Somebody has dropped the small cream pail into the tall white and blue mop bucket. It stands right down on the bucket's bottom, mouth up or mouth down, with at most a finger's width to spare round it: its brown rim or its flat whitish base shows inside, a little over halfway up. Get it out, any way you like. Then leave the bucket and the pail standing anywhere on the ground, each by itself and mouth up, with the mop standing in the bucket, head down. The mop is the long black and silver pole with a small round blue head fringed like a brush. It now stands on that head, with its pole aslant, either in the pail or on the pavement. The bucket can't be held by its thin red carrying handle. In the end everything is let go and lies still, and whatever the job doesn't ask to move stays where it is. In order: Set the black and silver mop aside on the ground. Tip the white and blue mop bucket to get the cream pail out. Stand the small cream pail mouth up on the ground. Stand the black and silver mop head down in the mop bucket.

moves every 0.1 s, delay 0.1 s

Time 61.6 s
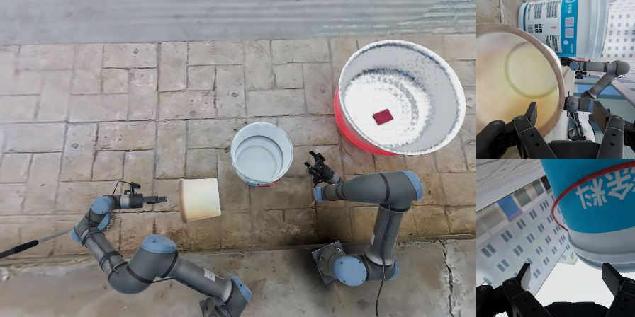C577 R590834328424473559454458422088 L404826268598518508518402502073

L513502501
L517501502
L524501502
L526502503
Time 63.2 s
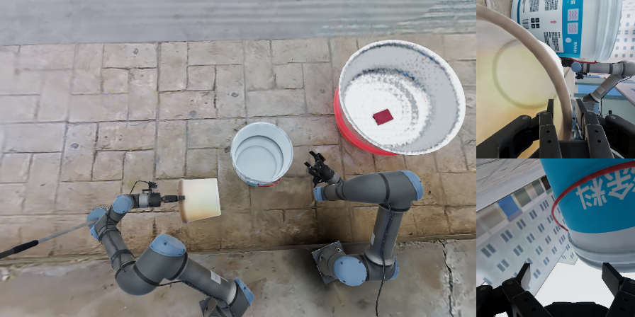C577 R590834328424473559454458422088 L425830270598518508518402502015

L501500500500500500485
L501500500500500500493
L501500500500500500493
L501500500500500500493
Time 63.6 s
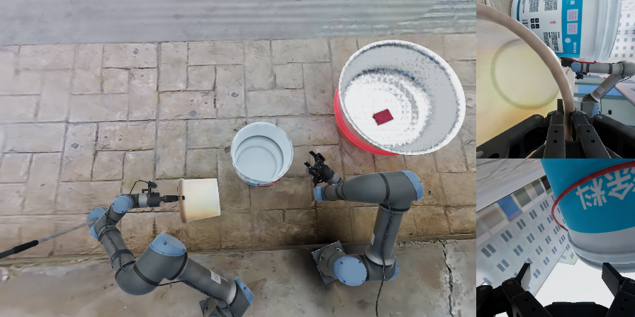C577 R590834328424473559454458422088 L425830270598518508518402502007

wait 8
L500496500500500501493
L501492500500500503493
L503483500500500506493
L505478500499500508493
L508473501499500512493
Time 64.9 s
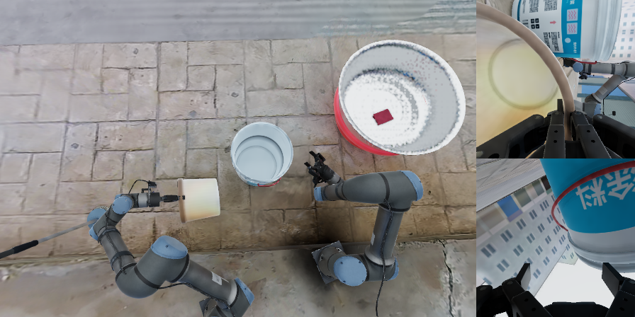C577 R590834328424473559454458422088 L426825270597524508524403502007

L509473501499500515493
L511476501499500518493
L511480500498500520493
L512483500498500521493
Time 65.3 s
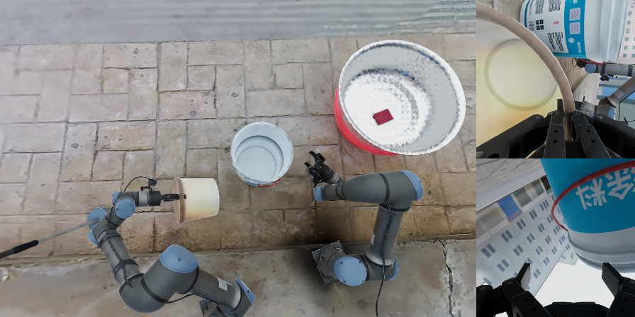C577 R590834328424473559454458422088 L431816270588548507548412504007

L511483501498500522493
L511487501498500521493
L511490501498500522493
L510497500498500522493
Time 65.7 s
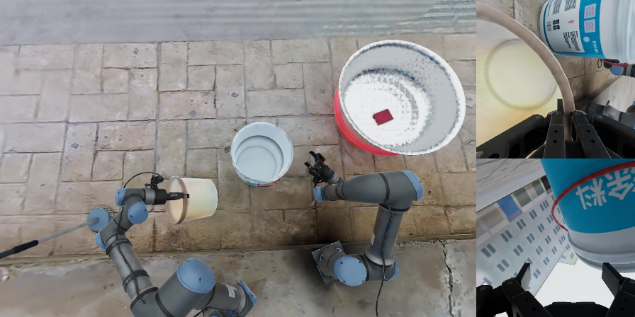C577 R590834328424473559454458422088 L434812270574567506567426506007

L509502501499500522493
L508509501498500521493
L508512501498500521493
L507515501498500522493
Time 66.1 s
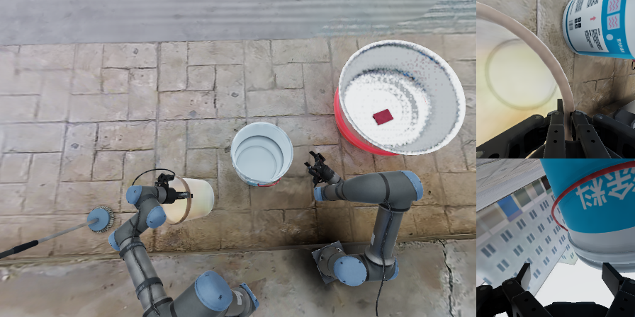C577 R590834328424473559454458422088 L438815271549587503587451507007

L507516500499500522493
L507520501499500522493
L507524501498500522493
L507531501498500522493
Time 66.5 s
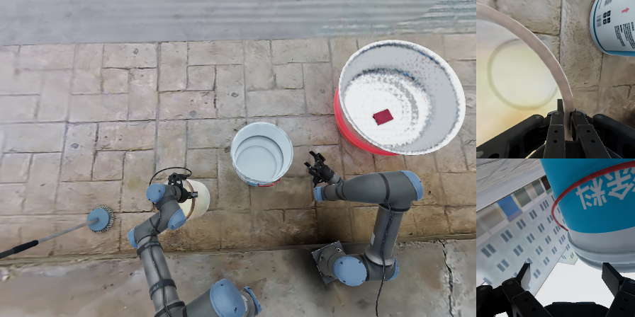C577 R590834328424473559454458422088 L441822271526596502596474508007

L506535501498500522493
L505538500498500520493
L505537501498500519493
L504533500499500514493
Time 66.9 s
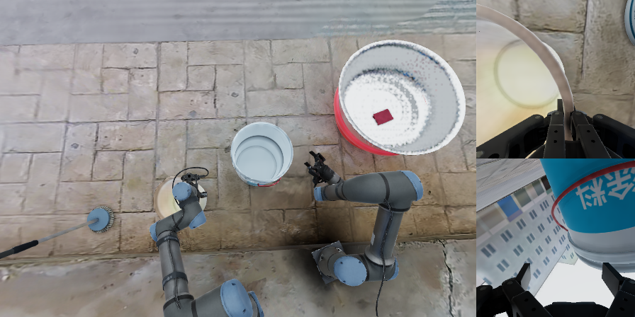C577 R590834328424473559454458422088 L443834271500600500600500508007

L503529500499500510493
L501521500499500505493
L500516500
L499510500
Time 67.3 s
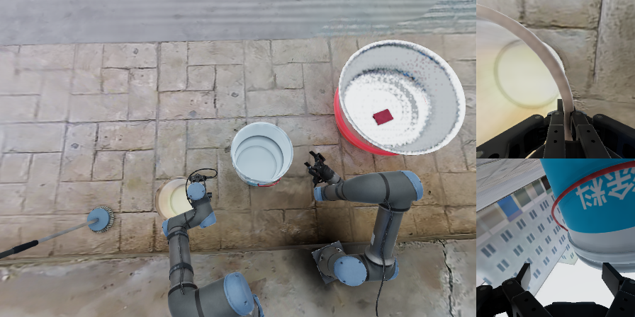C577 R590834328424473559454458422088 L444842271491600499599509508007

L499508500
L499505499
L499504499
L499503499
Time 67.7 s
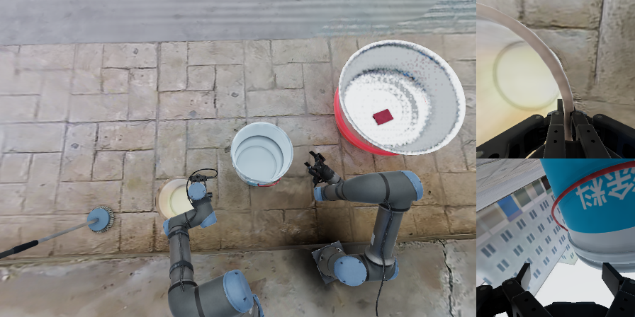C577 R590834328424473559454458422088 L444844271491600499599509508007

L499503499
L499502499
L499502499
L499502499
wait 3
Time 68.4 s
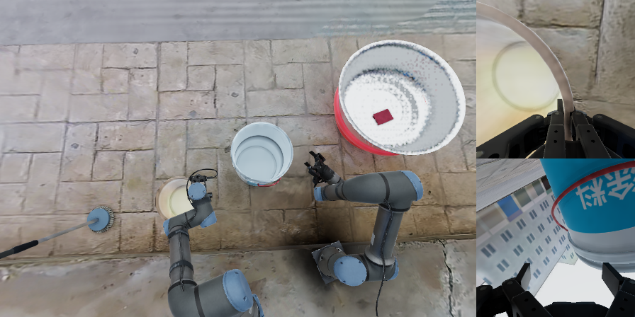C577 R590834328424473559454458422088 L444845271491600499599509508007

hold
L500500500501500500540
L500500500501500500540
L500499500500500500540
L500498501500500500532
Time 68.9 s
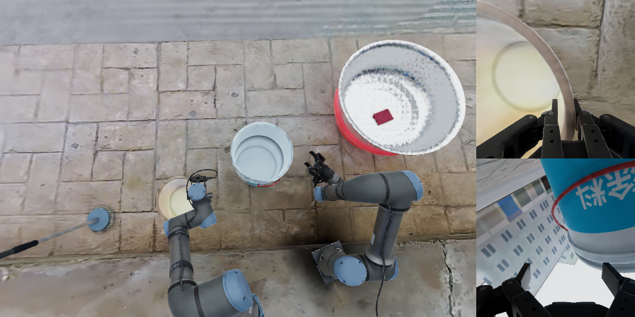C577 R590834328424473559454458422088 L444845271491600499599509508032

L500498501500500500520
L501499501501500500508
hold
hold
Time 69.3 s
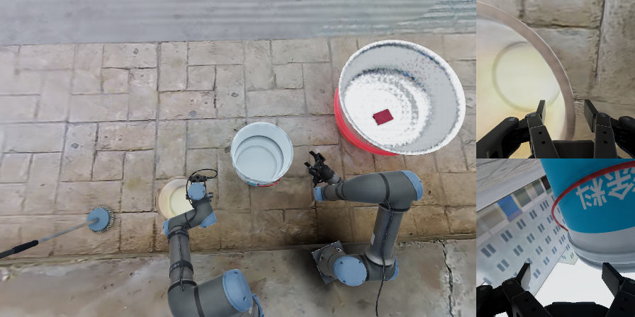C577 R590834328424473559454458422088 L444844271491600499599509508052

hold
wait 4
L500494500
L500487500
L499471500
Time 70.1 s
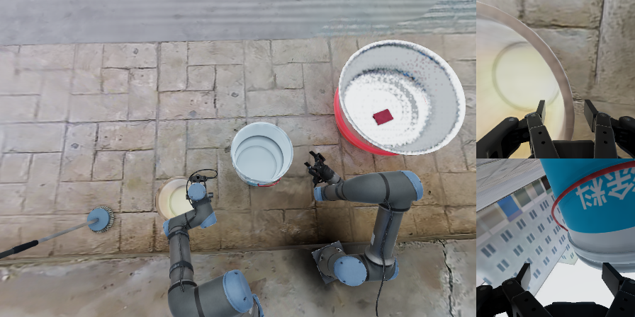C577 R590834328424473559454458422088 L444843271491600499599509508052

L499459501
L493449498502499501500
L487447494504498501500
L471453485509495501506
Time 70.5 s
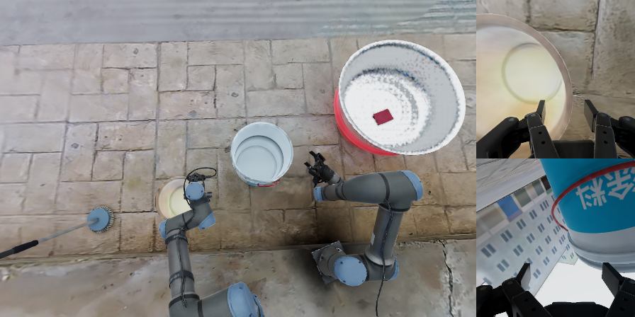C577 R590834328424473559454458422088 L441824269490599502599510510053

L460462478513494501506
L445473469518491502508
L438478465520491503500
L433482461522489503506
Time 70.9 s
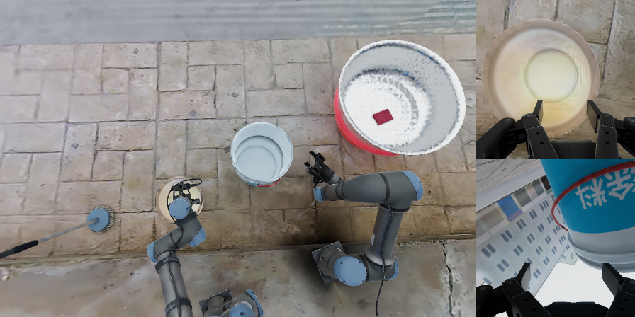C577 R590834328424473559454458422088 L422813258486596523597508523061

L433482462522490503500
L433482462522489502506
L432481462521489502500
L432481461522489502505
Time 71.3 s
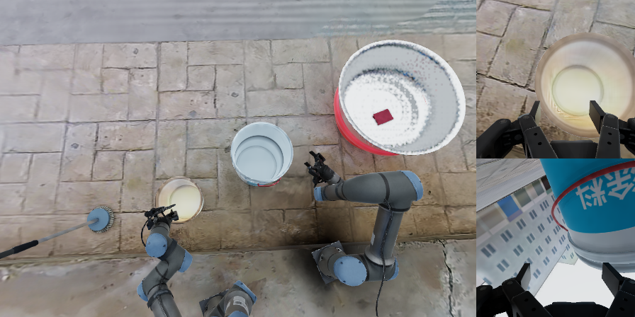C577 R590834328424473559454458422088 L400808246480587544593503536067

L433481461522489503500
L433482461522490503506
L433482461521489503500
L432483460521489502506
